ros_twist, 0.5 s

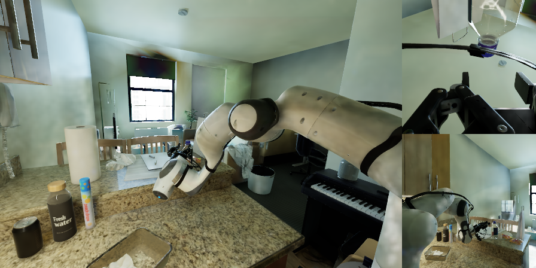R 828 93 289, 69 -62 37, 67 74 0, 60. Camera -10 465 540, 85 -49 -19, -49 -87 3

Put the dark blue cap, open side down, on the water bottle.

twist: {linear: {x: -0.001, y: 0.000, z: 0.000}, angular: {x: 0.00, y: 0.00, z: 0.00}}
gripper: {position: 0.060}
